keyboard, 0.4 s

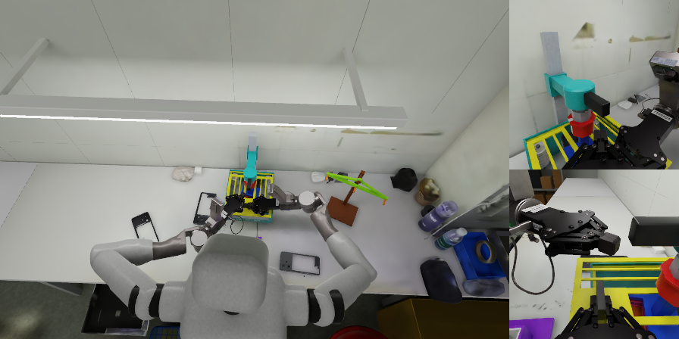R -7 1095 562, -94 33 8, 8 -1 100, 10. L -33 1017 574, 64 0 77, 77 0 -64, 0. Camera 1235, 1 82 57, 100 -1 0

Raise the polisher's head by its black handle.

R> a4 s48 x10
